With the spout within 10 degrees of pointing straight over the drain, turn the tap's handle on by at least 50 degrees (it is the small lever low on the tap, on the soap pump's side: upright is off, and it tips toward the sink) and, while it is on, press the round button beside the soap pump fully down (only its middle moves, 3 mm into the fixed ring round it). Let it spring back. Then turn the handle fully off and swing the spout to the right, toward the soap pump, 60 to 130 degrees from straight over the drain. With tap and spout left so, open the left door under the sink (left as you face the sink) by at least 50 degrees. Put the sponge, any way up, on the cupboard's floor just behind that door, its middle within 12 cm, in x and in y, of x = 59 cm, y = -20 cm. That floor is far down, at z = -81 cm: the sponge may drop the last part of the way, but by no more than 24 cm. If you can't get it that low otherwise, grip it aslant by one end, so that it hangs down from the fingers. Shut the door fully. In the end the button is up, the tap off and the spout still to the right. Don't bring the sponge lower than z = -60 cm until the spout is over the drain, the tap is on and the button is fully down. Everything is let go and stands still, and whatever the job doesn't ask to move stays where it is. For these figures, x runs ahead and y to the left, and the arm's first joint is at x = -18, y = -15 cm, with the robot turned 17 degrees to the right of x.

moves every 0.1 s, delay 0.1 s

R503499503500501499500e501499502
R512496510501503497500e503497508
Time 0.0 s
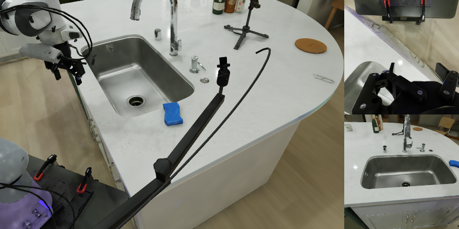C544 R404635430498600496405499533088e364552322

R526492522502507494500e507494518
R544486536504511489500e512491530
R563481551505516485500e518488544
R578478564507519482500e524487558
R591476576508522480500e530488570
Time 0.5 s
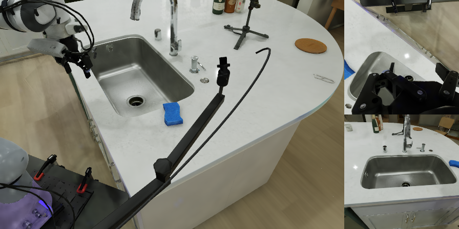C544 R418630441511599503411509544088e367551329

R601476586510524478500e535492581
R576484566507518485500e528495565
R581485571509518484500e530500570
R590483579512519481500e533507574
R605479591517521476500e538514583
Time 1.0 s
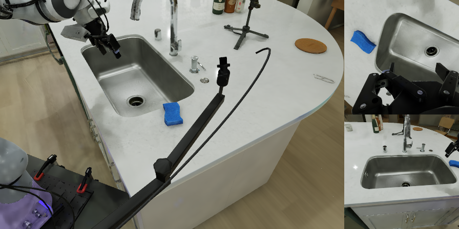C544 R447624466535593511427520566088e376549351

R580485571513515482500e531513566
R581491576514514483500e534521571
R583492581517513481500e536529573
R590492591521513478500e540538579
R589500596522510478500e542548582
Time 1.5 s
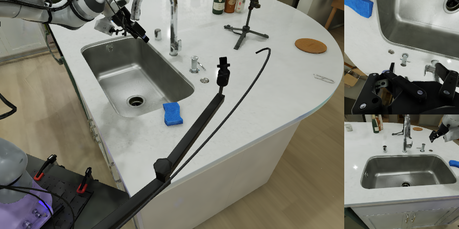C544 R474620490557580520444520580088e386554371

R581510596522507480500e543557581
R570517593522504482500e541563576
R558522587521501483500e538567568
R546524579519498485500e533567558
R535525570517496488500e529565549
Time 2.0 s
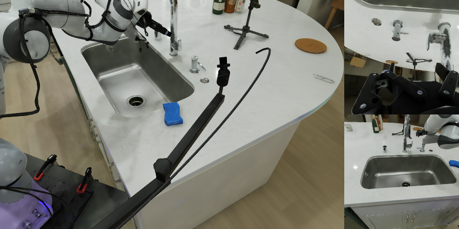C544 R499628522575557535453508588088e400572396

R526524560515495490500e525561540
R519521550512495492500e521554532
R515515540510495493500e516545524
R511508529508496494500e512534517
R509500520506497495500e508523511
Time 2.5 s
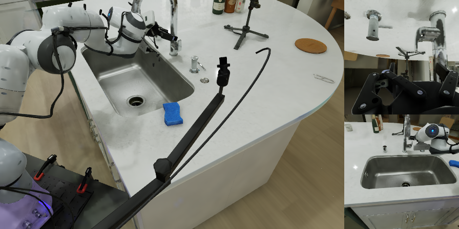C544 R504639537576546545448501586088e406587407

R508494513504498496500
R507491508503499497500
R506491506502499498500
R506493505
R505495504
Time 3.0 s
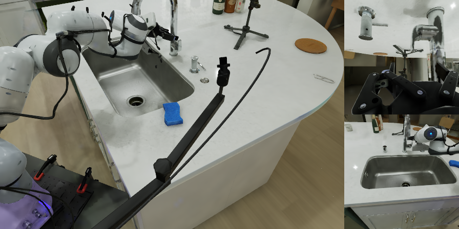C544 R505638539576544547448500585088e407591409

R504497504
R503499503
R502500502
hold
hold
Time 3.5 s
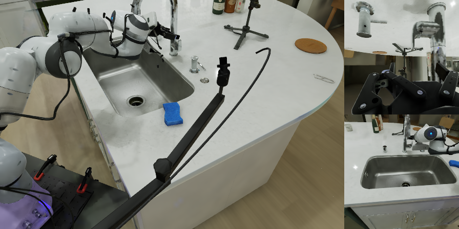C544 R506638540577543548447500585088e408592409

hold
hold
hold
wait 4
R504502502500500500460
R509505505500500500460
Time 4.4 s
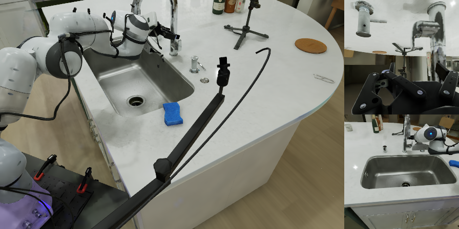C544 R506638541577543548447500585087e409593409

R514507508500500500460
R518509511500500500460
R520510512500500500460
R521510514500501500460
R521510514500501500460
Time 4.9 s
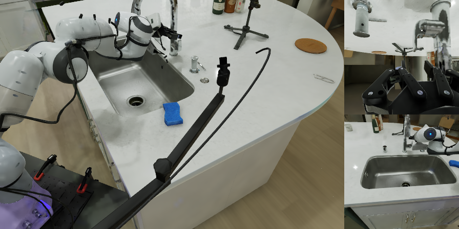C544 R511640543576542549446499584036e412600410

R520511515499501500464
R517514513499501500474
R514517511500501500484
R506518507500501500493
R499517503
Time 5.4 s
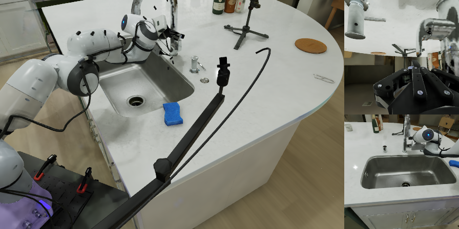C544 R517645546576542549446499584000e416611412

R490513499
R483510496
R478513493
R476516490
R476519488498502503500
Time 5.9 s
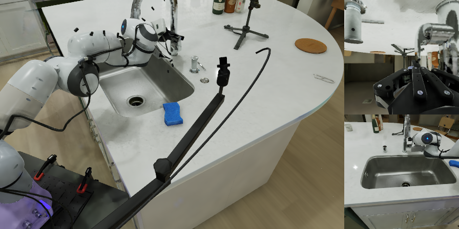C544 R515646546577539550446500584000e415611413

R479519489498501504500
R480521489498501504500
R481523490498501504500
R482524490498501504500
R482526490498501504500
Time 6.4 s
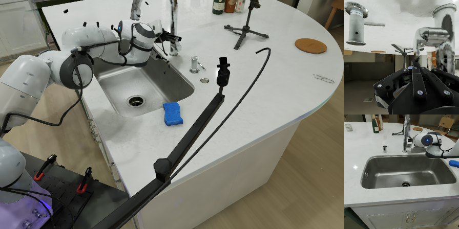C544 R512646544578539549447500585000e413606413

R482528489498501504500
R483528490498500504500
R484527491498500504500
R486526492498500505500
R488524493498501504500
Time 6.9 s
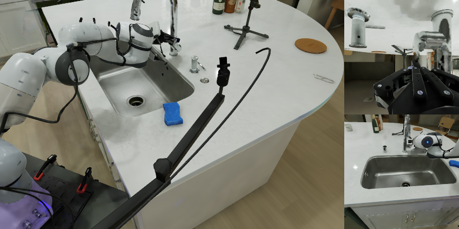C544 R510648543578539549446500584001e411603413

R490520493498501504500
R491515494498501503500
R493512494499501503500
R493509494499501503500
R494507495
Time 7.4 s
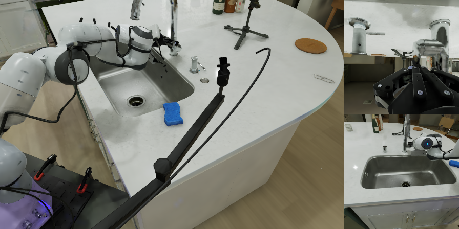C544 R508653543577541549446500584001e410602413

R496503496
R498500497
R499498498
R500498499
hold
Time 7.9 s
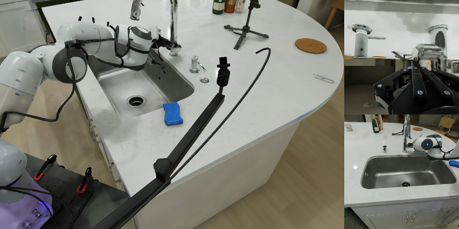C544 R507654541576543548447499585001e409601413

R502499500
R502499500
R502499500
R502499500
R501499501
R501499501
R501498501
R498492493
R494486484500501500500
R501488471502505505500
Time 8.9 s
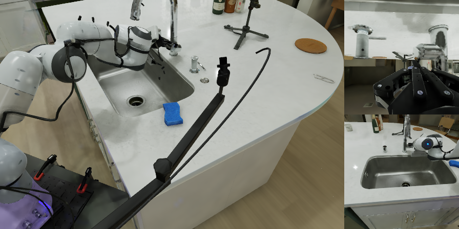C544 R507653540576543548447499585001e409599412

R507491460505510510500
R508495464504510510500
R513501460505512513500
R516505459506514516500
R511506468505511513500
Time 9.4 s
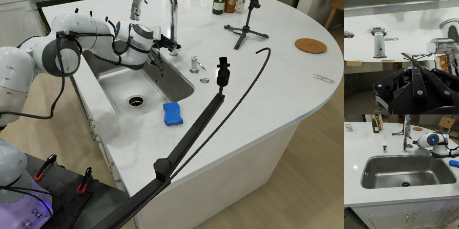C544 R511651530577548543456490589001e408591408

R513506466505512514500
R514506464505514515500
R509505472503511513500
R511504469503512514500
R513505466504513515500
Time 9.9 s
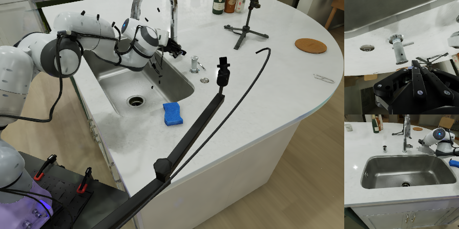C544 R518653518573558536473476593001e412587403

R510504472502510512500
R514506470503510512500
R517509468503511514500
R515509472502510513500
R520512473502510512500
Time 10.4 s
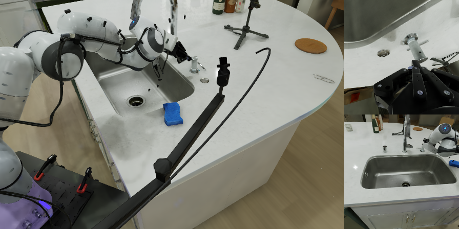C544 R525656507568567529491467594001e416585398

R524515476502509512500
R527517478503509512500
R523515486502506509500
R524515492502505507500
R522515497501504505500
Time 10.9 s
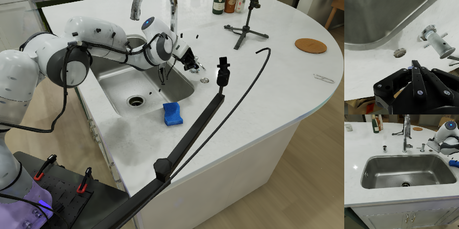C544 R533661496561575525507463593001e421586394

R521514500501504505500
R520513502501503504500
R519511502501503503500
R517509502500502503500
R515507502500502503500
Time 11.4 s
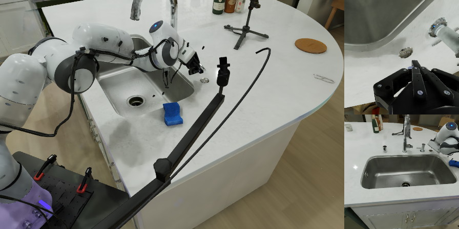C544 R538666494559577524512462592001e425590394

R514506503500502503500
R514505503501502503500
R514506502501502503500
R512505502
R510504503
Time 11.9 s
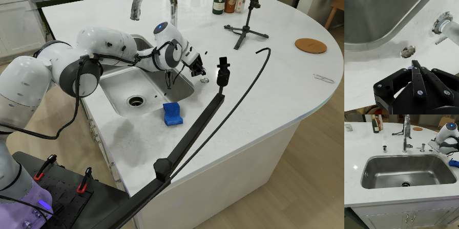C544 R541668493558578523515461591001e427593394

R507502504
R506501505
R505501504
R505501504
R506500503
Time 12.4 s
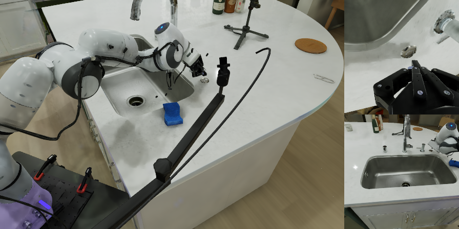C544 R542669493557579523516462591001e428595394

R506498503
R504497502
R502498502
R500498501
hold
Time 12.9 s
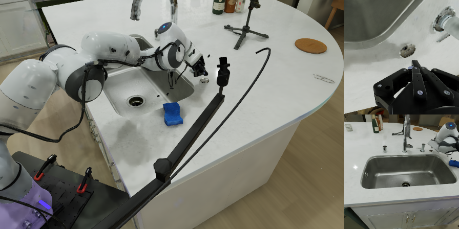C544 R543668494557579523516461591001e429597395

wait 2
R498500499
hold
R498500499
hold
R498500499
R498500499
R501506501
R503512503
R504512503
R505514504
R506513505
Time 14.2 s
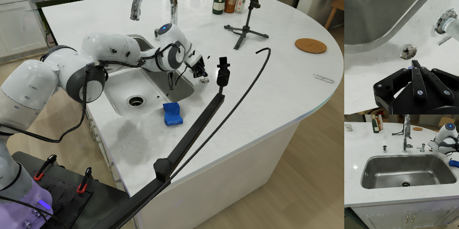C544 R543671494556580523517462591001e429598395

R507511505
R507508505
R507507505
R507507505
R506507505
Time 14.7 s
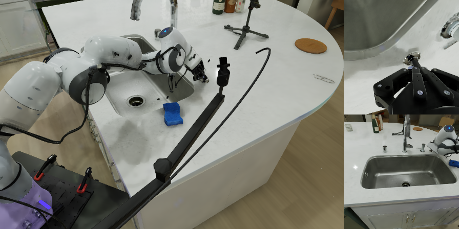C544 R543675494556580522517463591001e430600396

R506509505
R506509504
R505509504
R505509504
R505509504
R505509504
R505509504
R505508504
R504506503
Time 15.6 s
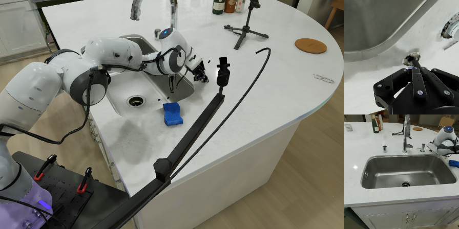C544 R544675495557579523516462591000e430602396

R502506501
R501506499
R500506498
R499506498
R499506498
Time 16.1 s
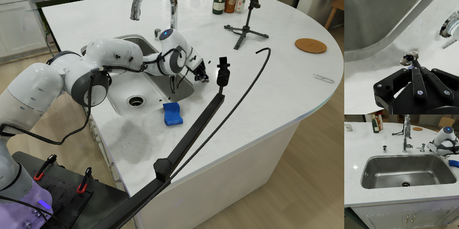C544 R545675496557578524515461591000e430602397

R499506498
R498506498
R498506497
R498506497
R488487496498499499500
R478467496497497498500
R464465501495492496500
R453466504493489494500
R452471503492488493500
R450476502492487492500
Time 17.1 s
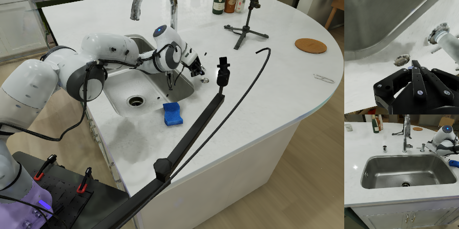C544 R537670501559576526504465593000e426597397

R450478502492487491500
R455480501493488492500
R455480504493488492500
R455480508493487492500
R458481510493488492500
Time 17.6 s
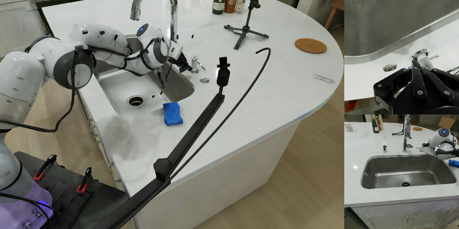C544 R523669507562573529486473595000e420590399

R459482514493488492500
R461483518493488491500
R462484522494487491500
R473484513496491493500
R475485515496491493500
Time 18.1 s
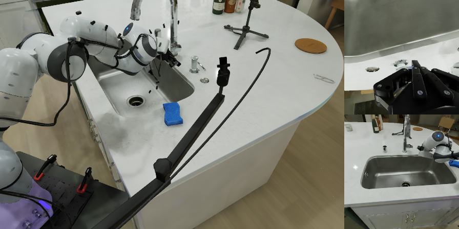C544 R509669518564570533468484594000e414588402

R475486518495490493500
R472487524494488492500
R478488519495490493500
R481487525495489492500
R484486529494488491500
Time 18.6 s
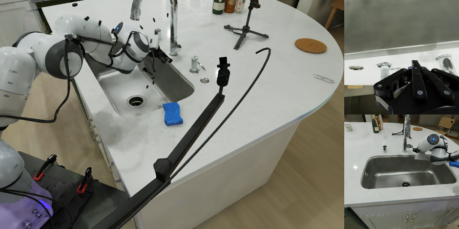C544 R498669527563567538455492589000e410589406

R489486526495490492500
R499485521497493494500
R509484515498497495500
R517479510498498496500
R519475509
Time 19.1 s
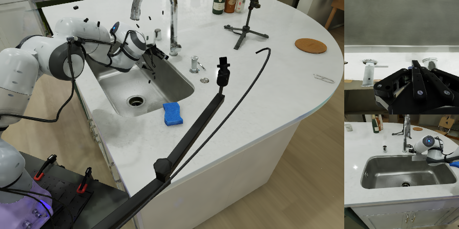C544 R496668535564565541447499585000e410593409

R517469508
R515465506
R514464506
R514464507
R517466509
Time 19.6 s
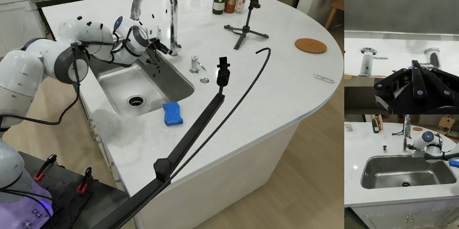C544 R500662537565565540447500585000e412597409

R521465511
R521468510
R520472509
R518475507
R515478504
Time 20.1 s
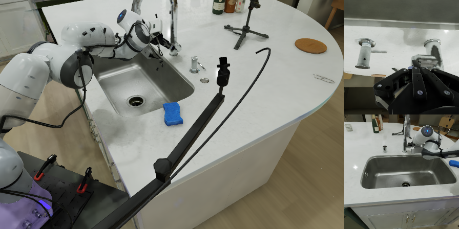C544 R504657540564565540447500585000e413601410

R515479503
R515479503
R513480502
R511481501
R509483499
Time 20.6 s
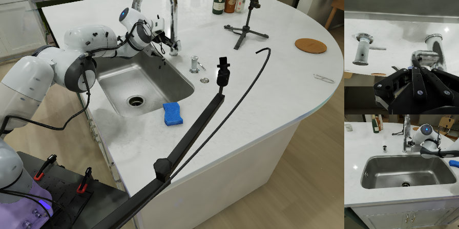C544 R506656542565565540447500585000e414605411

R507483498
R507484498
R506484497
R506485497
R504488498
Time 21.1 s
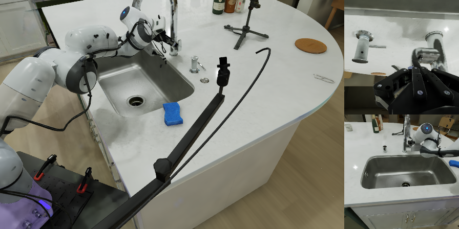C544 R507654542565565541447500585000e415606411

R503492498
R503492498
R503493498
R503493498
R503493498
R503493498
R503493498
R503493498
R503493498
R503493498
R503493498
R490493491
R476492484
R463491477
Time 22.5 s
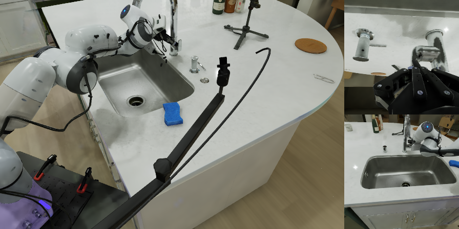C544 R507652542564564541446500584000e414603410

R463496476
R456500471
R452502466
R447504462
R455505465
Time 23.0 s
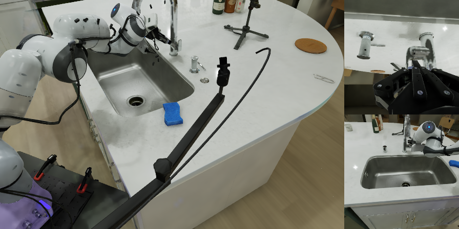C544 R496649539565563542446500584000e409590407

R453504464
R451503464
R445503464
R454504468
R452502476501499502500
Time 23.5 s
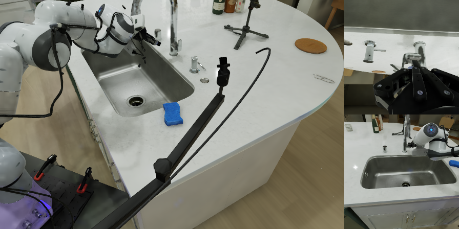C544 R481648533565564541446501584000e402579402

R451502482
R447501488501498501500
R456503489
R458502496501498500500
R461502503500497500500
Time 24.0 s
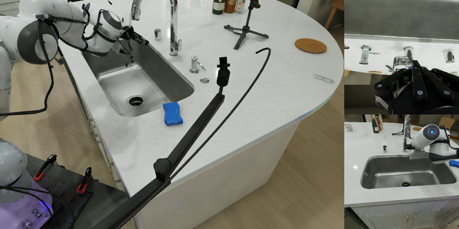C544 R467646535563563544443500582000e396574400

R459501509500497499500
R466502506
R466500512500497499500
R466499517501497499500
R464499523501496499500
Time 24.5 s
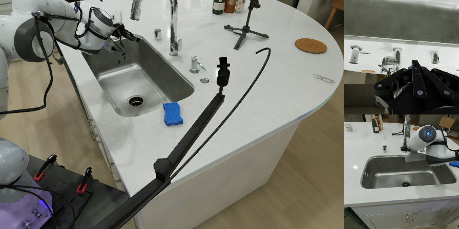C544 R456645540561563548439500579000e393573401

R471502519500497499500
R470491524500495499500
R469479530499494499500
R480459526499494500500
R491445519498494501500
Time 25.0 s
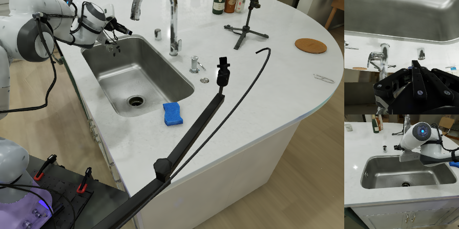C544 R445636551558561553433499574000e392575403

R503437511498495502500
R511434505497495502500
R518447494497496502500
R520461485497497502500
R520484477497498502500
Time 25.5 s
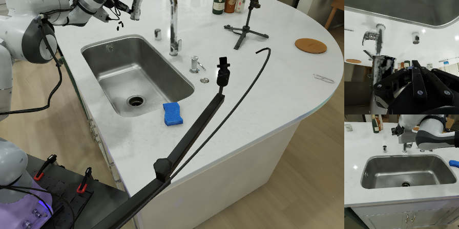C544 R450613554555562556429499571000e394575402

R519501471497498502500
R517510463498498501500
R520513455498497501500
R524512448498497500500
R530510443498498500500
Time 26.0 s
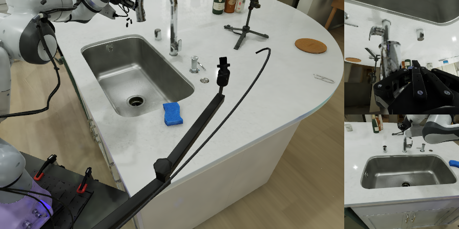C544 R458609548552563557427498568000e397571397

R534508441498498500500
R534507444498498500500
R537506447498497500500
R538505451499497500500
R536505457499497500500
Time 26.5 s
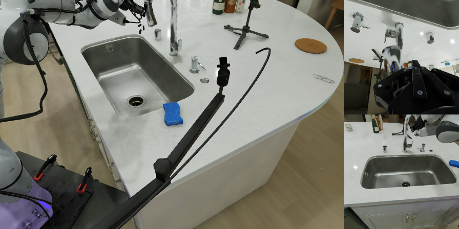C544 R471610531550565558425499566000e399564386

R538504462500496499500
R538505467500496499500
R535505472500496500500
R536505477500496500500
R537507483500496500500
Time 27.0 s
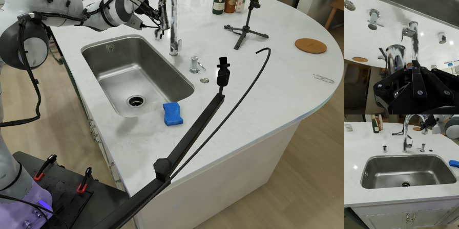C544 R488609520549564559423500563000e404563381

R536509488501496501500
R540510495501496501500
R543509500501496501500
R543509503501496501500
R532509505500497501500
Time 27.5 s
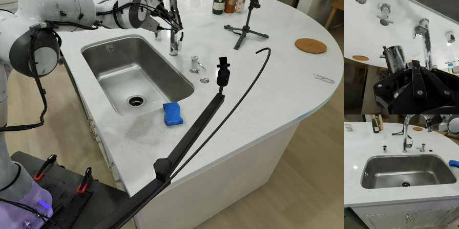C544 R503609517546564562420500559000e411567380

R527508506
R521507508500498501500
R518506508
R516506508
R513506507
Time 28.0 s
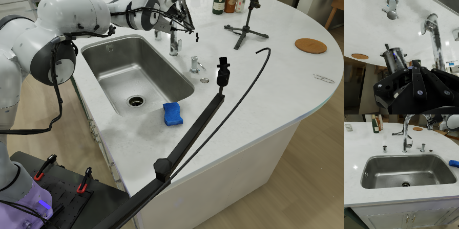C544 R513610518545563563418500558000e417573383

R511506506499499501500
R509506506
R508506505499498502500
R508506505
R507506505
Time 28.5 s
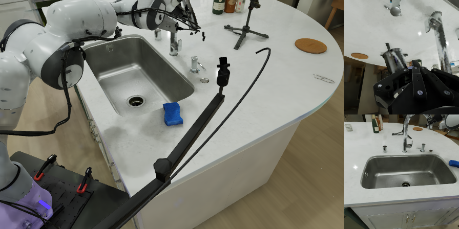C544 R517610519544564563418500557000e420577384

R504506504
R501506504
R498506503
R497506503
R496506502
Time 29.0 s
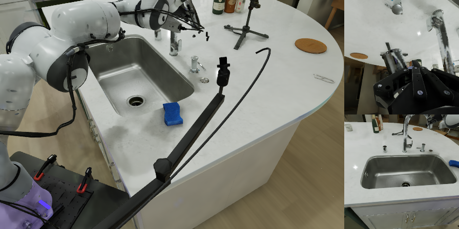C544 R519610519543564564417500556000e422579385

R496506502
R496506502
R496505502
R496504502
R497502502
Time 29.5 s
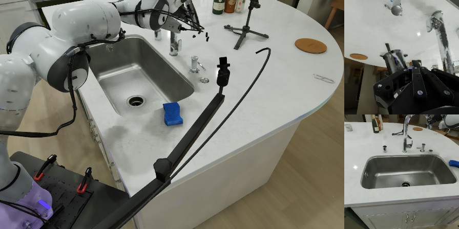C544 R519611520543564564417499556000e422579385

R497501501
R498501501
R498500501
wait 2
R493501503e497497500
R475503510500500503500e492493501
R446508519499499506500e483486502
